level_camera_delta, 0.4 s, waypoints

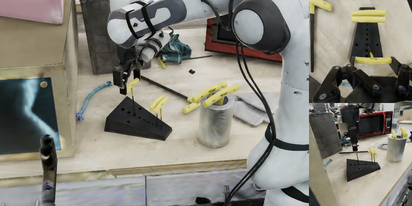R -74 846 1172, 2 100 -1, -48 0 -88, 79. Camera 996, 0 61 79, 100 0 0

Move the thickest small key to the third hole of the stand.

R498500501500499501460
